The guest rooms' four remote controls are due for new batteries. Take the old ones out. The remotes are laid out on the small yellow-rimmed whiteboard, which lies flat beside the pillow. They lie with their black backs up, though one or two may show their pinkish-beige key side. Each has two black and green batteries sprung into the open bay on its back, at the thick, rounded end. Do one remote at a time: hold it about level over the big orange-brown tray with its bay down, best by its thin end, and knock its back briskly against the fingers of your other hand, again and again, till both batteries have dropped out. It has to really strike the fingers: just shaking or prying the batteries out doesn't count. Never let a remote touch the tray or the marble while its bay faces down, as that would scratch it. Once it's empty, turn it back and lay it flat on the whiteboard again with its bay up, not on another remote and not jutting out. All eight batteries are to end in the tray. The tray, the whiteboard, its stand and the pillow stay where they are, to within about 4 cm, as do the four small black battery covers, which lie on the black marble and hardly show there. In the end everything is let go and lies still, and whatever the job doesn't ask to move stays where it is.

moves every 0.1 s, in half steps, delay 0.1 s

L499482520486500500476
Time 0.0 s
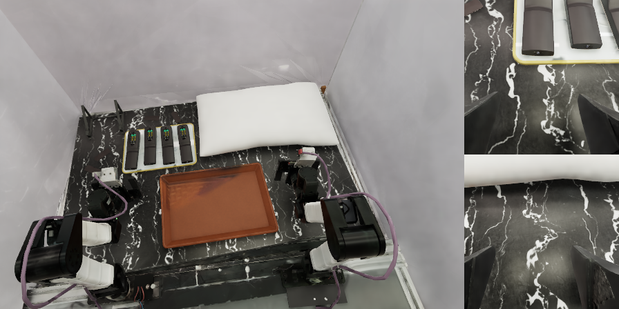C558 R554717375497532595600508500089 L397721355492529595599491511090

L499462540470500500476
L498442564458500499482
L497432574454500500500
L499472558437500500500
L501510542426500499500
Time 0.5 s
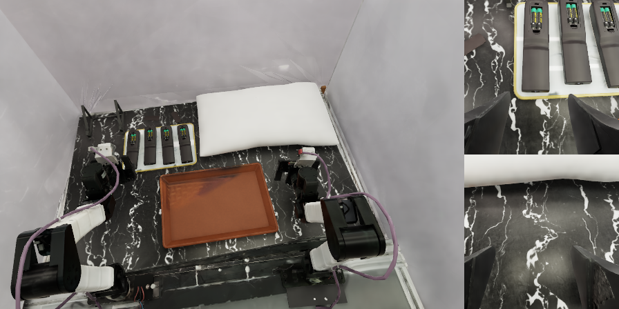C558 R554717375497532595600508500089 L396706368493538592599492511066

L501530542421500500500
L500530544425500501500
L499526522443500501500
L499520522449500502500
L500516516453500502500
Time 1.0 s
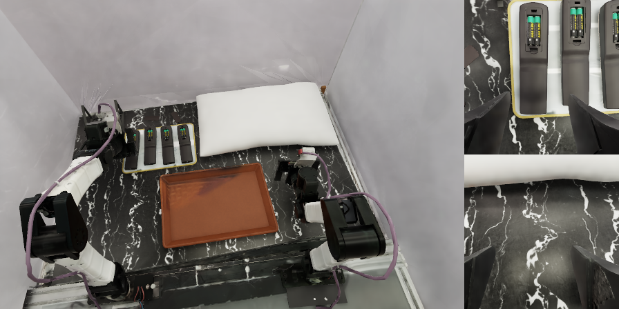C558 R554717375497532595600508500089 L396705383494567574599494513066

L500506534457502503500
L501502522469502502500
L501504508471502502500
L500504500471502502500
L500500512475502503500
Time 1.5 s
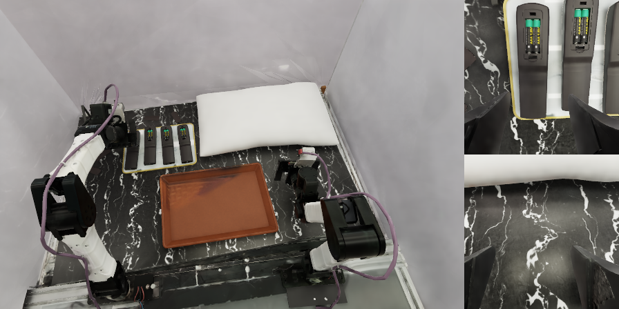C558 R554717375497532595600508500089 L396706389495580560599496514066

L500498514480502501500
L503502506480502501500
L501500504482502502500
L501500506484502502500
L501500504484502502500
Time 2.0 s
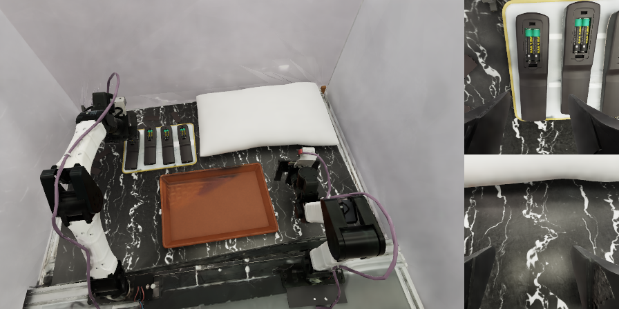C558 R554717375497532595600508500089 L395705394495585552599497514066

L502500502486502502500
L502500496490502503500
L503500490492502503500
L503500490494502503500
L503498494
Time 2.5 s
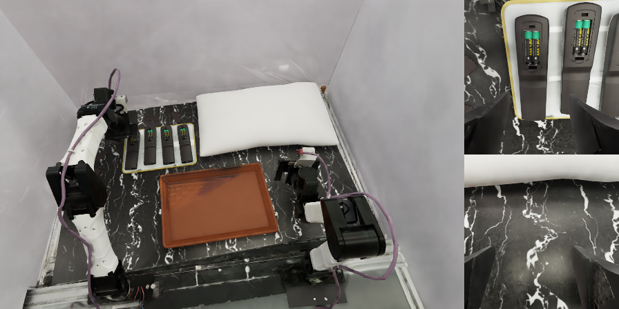C558 R554717375497532595600508500089 L395705395495588548599498514066

L500496498
L500496500
hold
hold
hold
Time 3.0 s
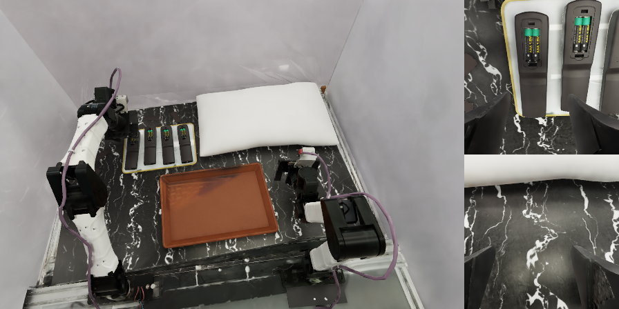C558 R554717375497532595600508500089 L396704395495588547599499513066

hold
hold
hold
hold
L490520517
L478544531
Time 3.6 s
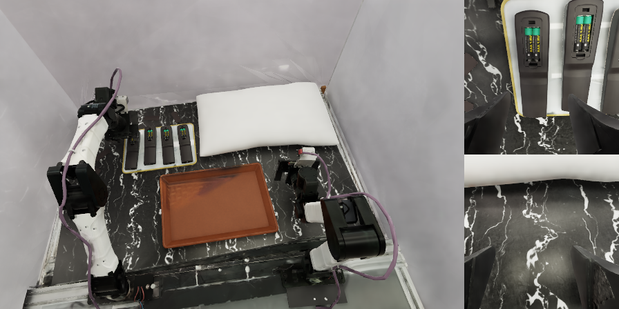C558 R554717375497532595600508500089 L395705395495589546599499513066

L473554539502498500500
L478566529
L482556518
L482540512506496499500
L483540506
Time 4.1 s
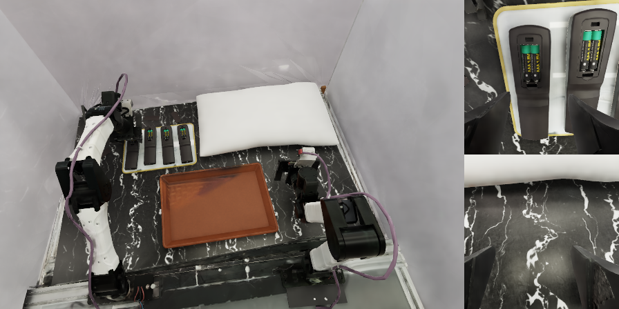C558 R554717375497532595600508500089 L395715399495589545599500512066

L484538502
L484536502
L486532500
L486526500
L486530498
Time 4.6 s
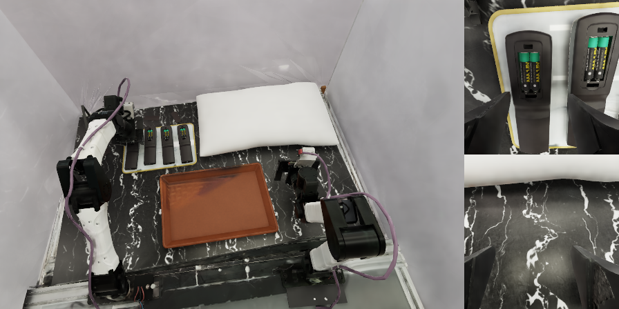C558 R554717375497532595600508500089 L395719400495588546599500512066

L487534494
L487534492
L487532492
L487528492
L487524494
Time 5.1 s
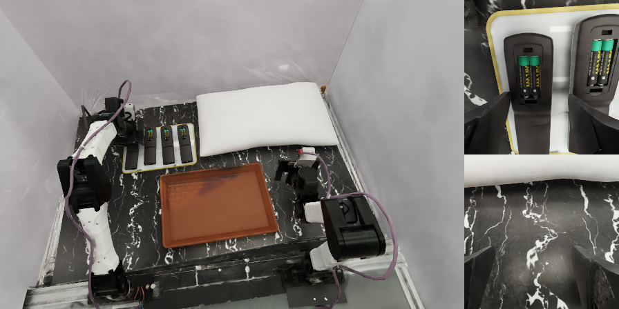C558 R554717375497532595600508500089 L395721400494588547599500512066

L487524492
L487524492
L487524490
L487522490
L489520491
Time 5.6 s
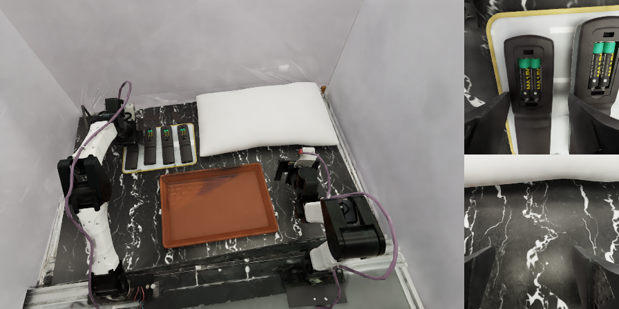C558 R554717375497532595600508500089 L394723400494588547599500512066

L492510497
hold
L504498502
L506498501
L506498499
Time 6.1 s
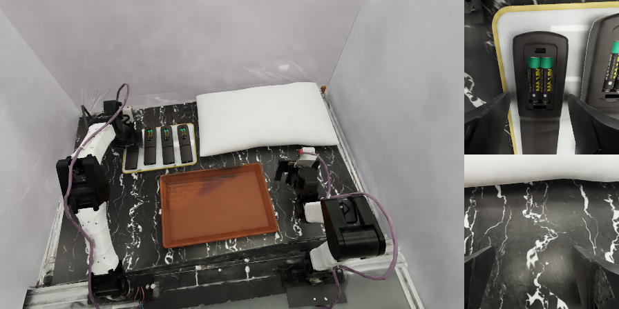C558 R554717375497532595600508500089 L392725400493588546599500514066

L506500499
L504500499
L504498499
L504498499
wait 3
L502498500500500500486
L500498500500500500486
L500498500500500500490
hold
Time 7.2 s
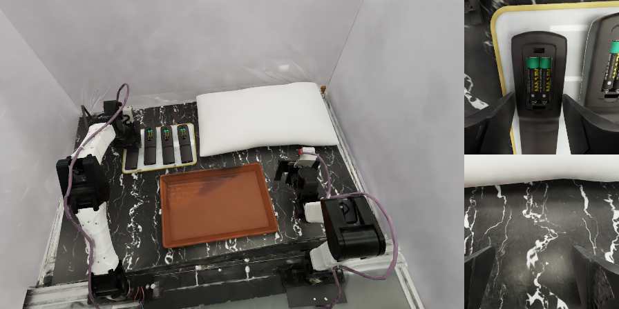C558 R554717375497532595600508500089 L392725400494588546599500514053

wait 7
L500498500500500500492
L500498500500500500492
L500498500500500500493
L500498500500500500495
L500498500500500500495
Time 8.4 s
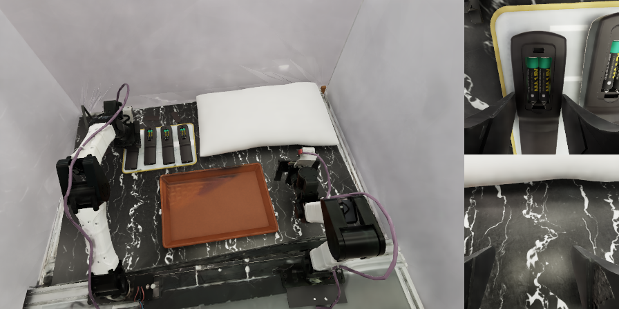C558 R553717375497532595600508500089 L392725400494588546599500514049

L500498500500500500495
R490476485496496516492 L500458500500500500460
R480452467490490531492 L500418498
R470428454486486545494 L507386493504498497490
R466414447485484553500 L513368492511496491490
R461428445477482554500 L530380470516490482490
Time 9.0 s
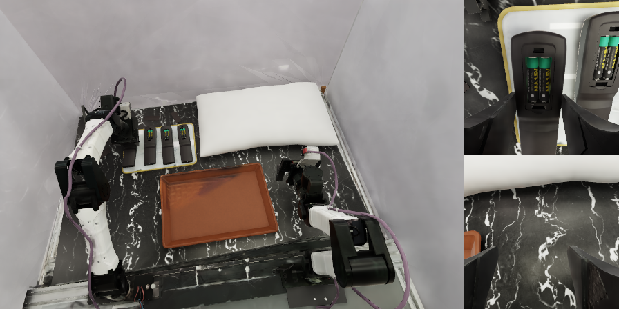C558 R551708371490532594598519504082 L393718399495589545599499514049

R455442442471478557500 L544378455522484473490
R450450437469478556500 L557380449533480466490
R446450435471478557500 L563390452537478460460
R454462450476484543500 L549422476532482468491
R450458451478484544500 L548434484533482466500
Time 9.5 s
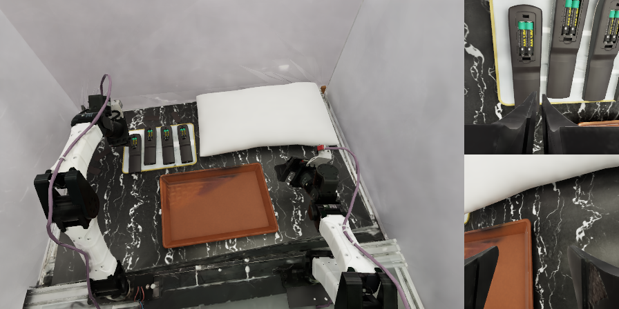C558 R544696361470535589587549510082 L400702387504586551596482523002

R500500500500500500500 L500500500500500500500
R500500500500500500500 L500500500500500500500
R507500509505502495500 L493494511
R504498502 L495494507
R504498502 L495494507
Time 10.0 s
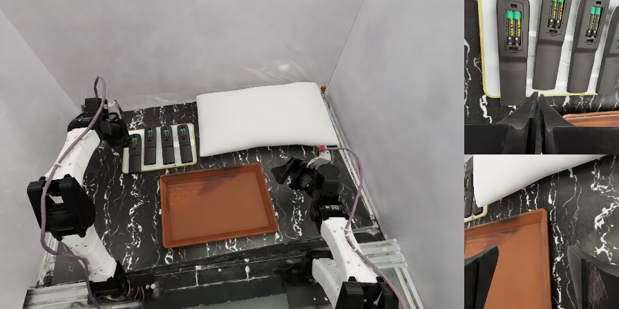C558 R541695358464537585582556510082 L403700385508584554593475526000

R504498502 L495494507
R504498502 L495494507
R504498502 L483506522500504514540
R504498502 L473518535497506522540
R504496502 L478518533497506520540
R504496502 L478528531493506523523
R504496502 L479530522489508523519
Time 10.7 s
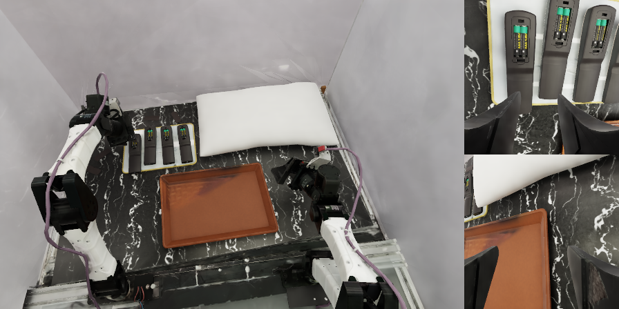C558 R541695358464537586582556511082 L400701389503584554595481525046

R504498502 L478522529491508523511
L483518522494506519500
L484518512494506517500
L487516508494506515500
L488514515496506516500
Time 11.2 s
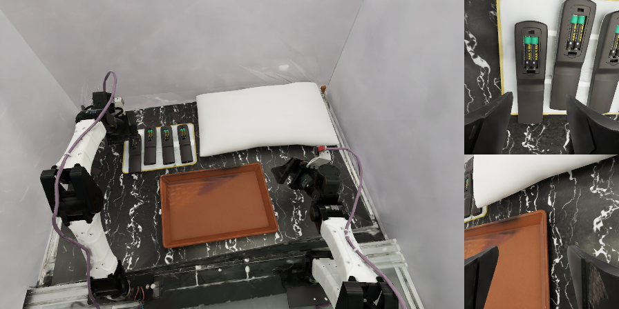C558 R541695358464536586583555511082 L398705392496587550597491523060

L488514519496506514500
L488516517494504513500
L488516515494504513500
L488514513494504513500
L493512507497504510500
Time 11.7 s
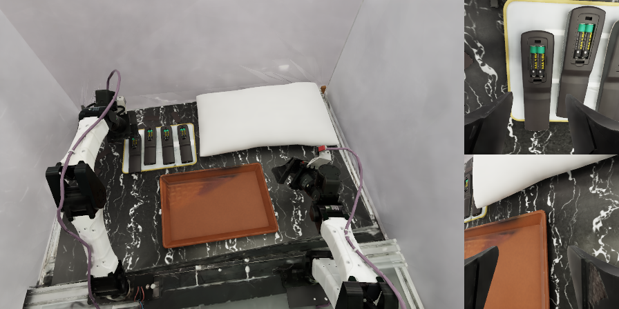C558 R542695358464536586583555511082 L396707395492587548598497521060

L496508503497504508500
L498504502499502506500
L498504502
L500504502
L500504502
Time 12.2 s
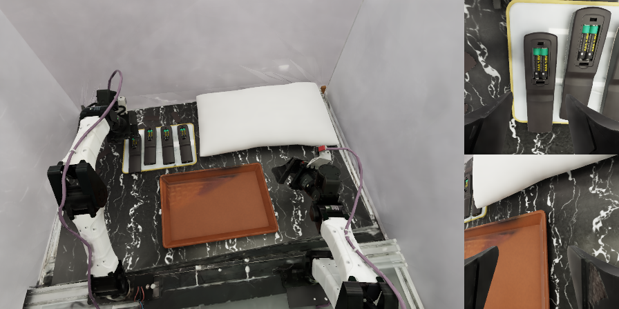C558 R542695358464536586583555511082 L395707396491587548598499521060

L500504502
L500504502
L500504502
L500504502
L500504502
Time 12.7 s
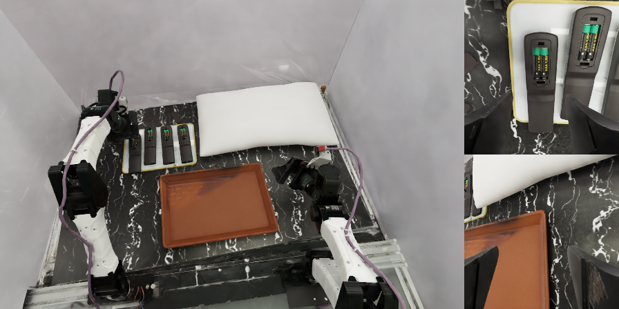C558 R542695358464536586583555511082 L395707396489587548598501520060

L500504502
L500504502
hold
hold
hold
hold
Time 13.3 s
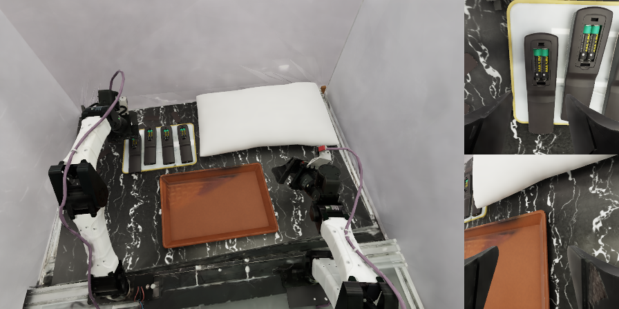C558 R542695358464536586583555511082 L395708396489587547598501520060

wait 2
L496524499
L492544499
L490558497498498500500
L492556497
L496544503
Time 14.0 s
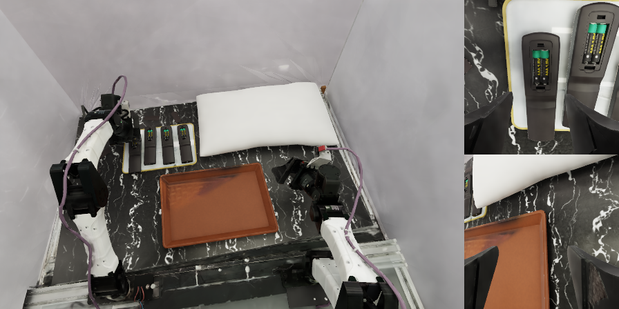C558 R542695358464536586583555511082 L395713395489588547598501520060

L495534505
L496530503
L496524501
L496522499
L496524498
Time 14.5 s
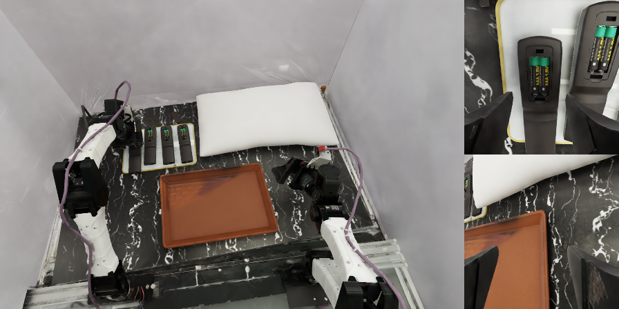C558 R542695358464536586583555511082 L395719396489587548598501520060

L496524498
L497524496
L495522495
L497516496
L495512495
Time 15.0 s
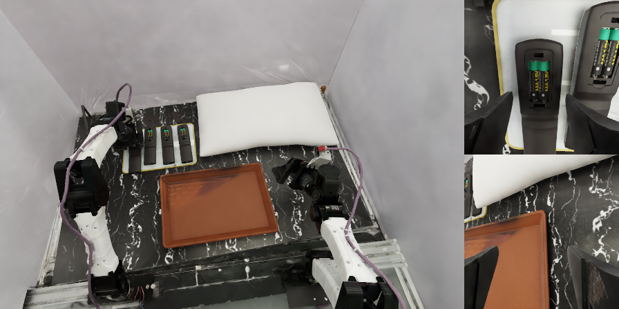C558 R542695358464536586583555511082 L395721397489587548598501520060

L495510495
L497510494
L497508494
L497508494
L497508494
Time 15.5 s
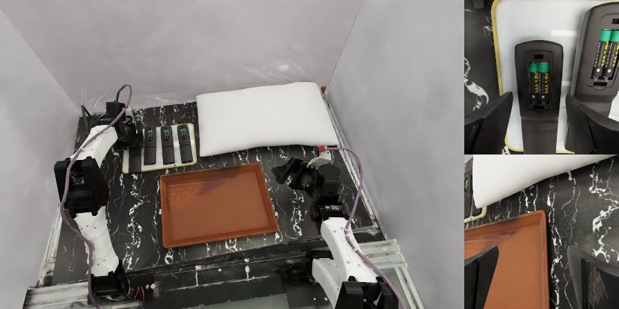C558 R542695358464536586583555511082 L395722397489587548598501520060

L497506494
L497506496
L496502498
L496498499
L496498501
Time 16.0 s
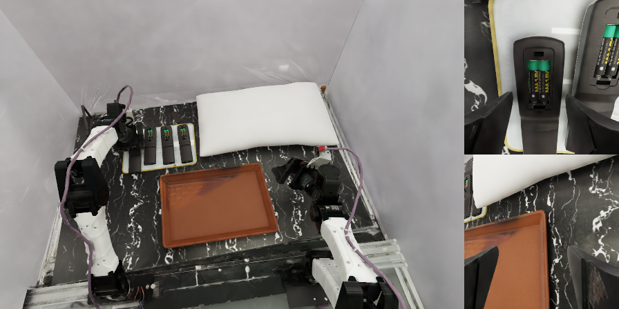C558 R542695358464536586583555511082 L395723396489588547598501520060

L496498501
L496498499
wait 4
L505502495499500496500
L509506489497500494500
L509506489497500494492
L507506491499500496492
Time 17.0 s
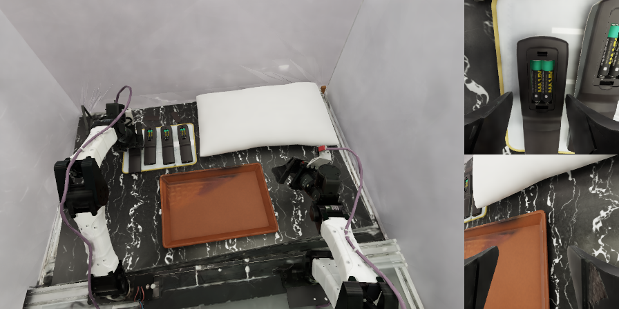C558 R542695358464536586583555511082 L394723395489588547598501520060

L507500495499498496494
L507498495
L504494499
L504494499
L504494499
L504494499
L504494499
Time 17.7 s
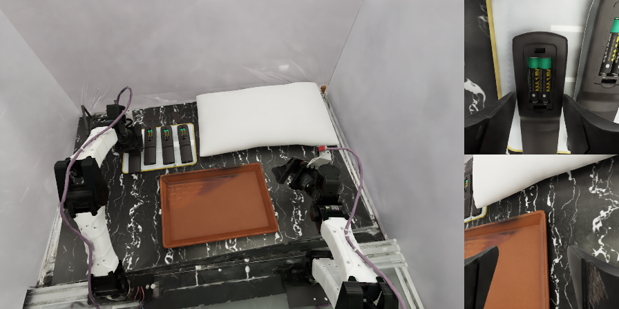C558 R542695358464536586583555511082 L395724395490588546598500520053

L502496498
L502494498
L502494500502502500491
L502494500502502500491
L500494502502502500493
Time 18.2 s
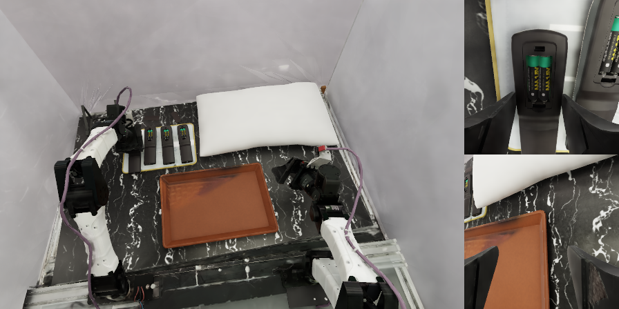C558 R542695358464536586583555511082 L395725394491589545598500521050

L500494502502502500495
L500494500502502500495
L500494502502502500495
R493490491497498508500 L500464500502502500460
R486478480494494515500 L500434500
R483472476491494521500 L500416500
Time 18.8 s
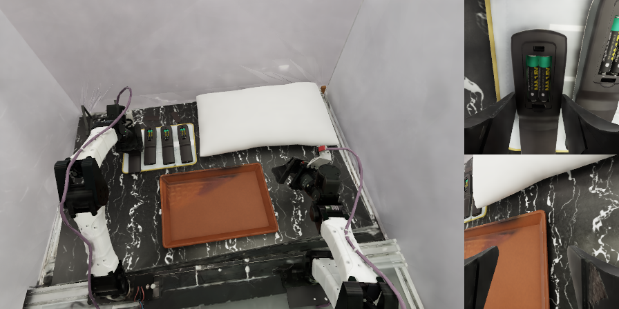C558 R542695358464536586582556511082 L395725394491589545598499521049

R476460469491490527500 L504390501506498497490
R468456466490486533500 L510372499513496494490
R470464468490486529500 L511388495513496494490
R464464463488486531500 L522396483518490486490
R459462460488484535500 L534406472523486477490
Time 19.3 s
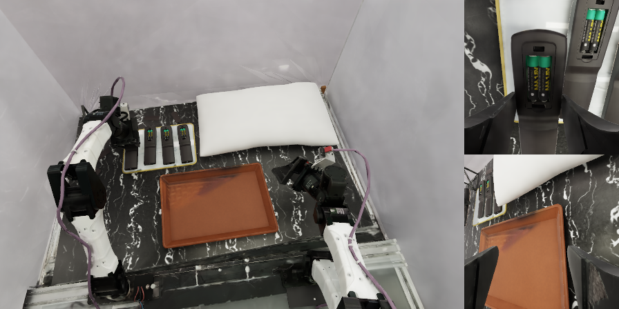C558 R539689354457534584574567510082 L397711392493589546598496521049

R464468467488486529500 L531432476519486478490
R460464463488486531500 L540438471524484473490
R455464460488484533500 L547440480530482470490
R460470465489486527500 L541460481524484473490
R451468459490484531500 L547446482528482469490
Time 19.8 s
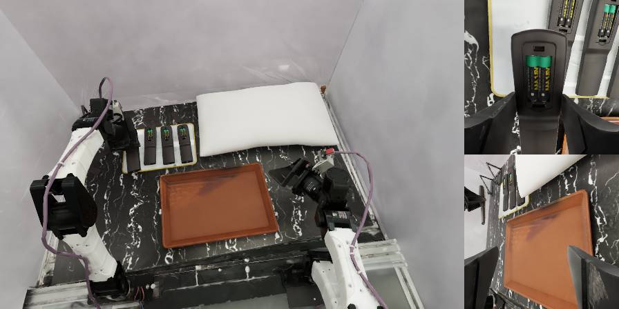C558 R535684349448531580561579509082 L403701382501585552594481528049

R443470456488484533500 L552434490537482466490
R448478461488484529500 L545448494530484472490
R441482456486484530500 L552440486532484468490
R437490454484486532500 L555432493537482464490
R447498461485488526500 L549450494530486470490
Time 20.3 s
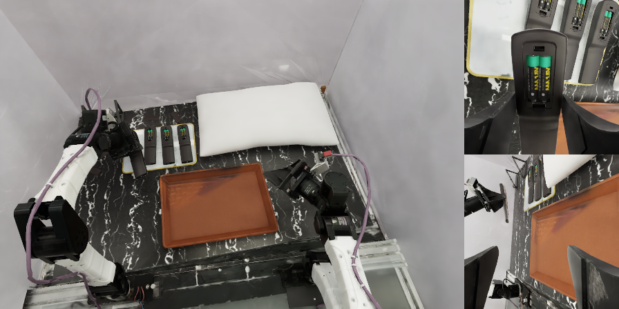C558 R527677343439524575547588510082 L409695375508577563586463535049

R443496458484488528500 L558442487530486468490
R444494463484494530500 L562432492535484464490
R455500472487496525500 L553448493530486470490
R448498467489494527500 L560446485530486468490
R449492471488498529500 L566442490535484466490
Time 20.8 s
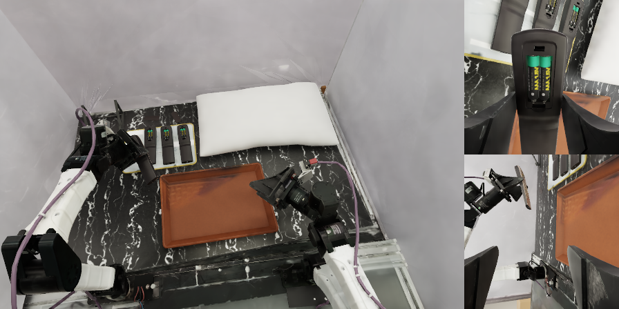C558 R515675333428519566531595507082 L418689367514567573574444537049

R456496478489500525500 L557454493530486470490
R451492472489498527500 L564454488530484468490
R454486478488500529500 L564446492535480466490
R460490483491502527500 L557456495530480470490
R453490476490498529500 L564452488532480468490
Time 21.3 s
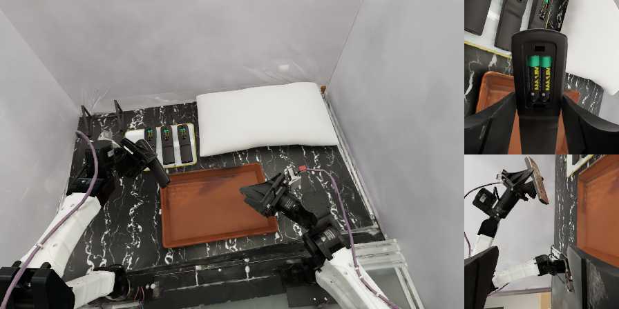C558 R505673326422512561517598502082 L430685359520555582561428534049

R452488478490502531500 L562446492535476466490
R456488482491502527500 L553452495532476470490
R473488491493504521500 L558450489533476466490
R493494509496508514500 L556444491535472464490
R504500515499510508500 L549450494531472466490
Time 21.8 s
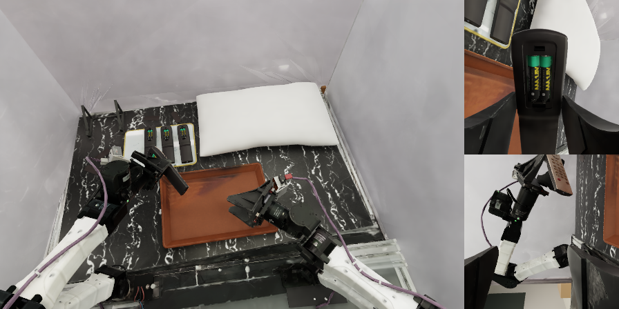C558 R496670320418504557504600498082 L444683351522541589546416528049

R503506508499506504500 L554446487533472464490
R501508506 L552440488533468460490
R501510504 L541446491531470464490
R500512502 L546444484531470460490
R500508502 L544440483534466458490
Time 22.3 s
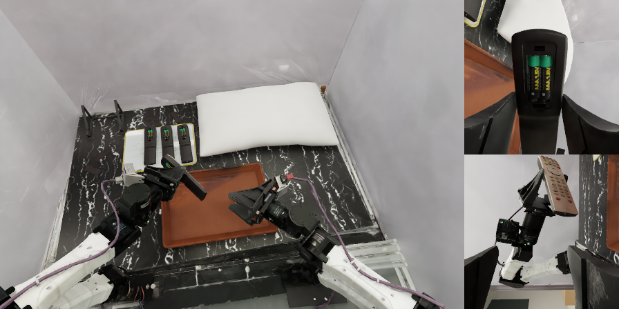C558 R497670322420503560501600497082 L458680344521527594530407520049

R498504500 L538444487531466460490
L545448481531468460490
L543450481530464457490
L534454484527466459490
R480500512 L517460490520474466490
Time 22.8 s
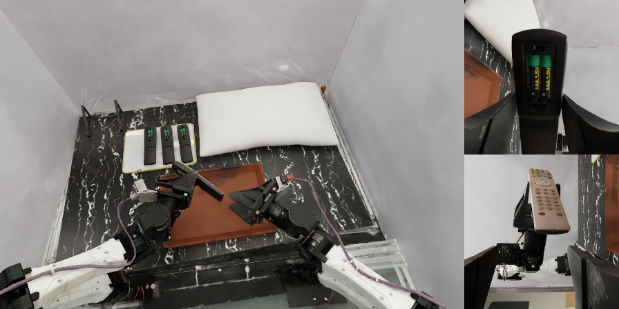C558 R497671322420503561501600497082 L470675337515510598513401508049

R464500526 L491464505515476474490
R465498524 L478470511510480481490
R462490527 L487482508506486487490
R467462524507500507500 L495492505503490492490
R467454524509500507500 L503486504503496490490
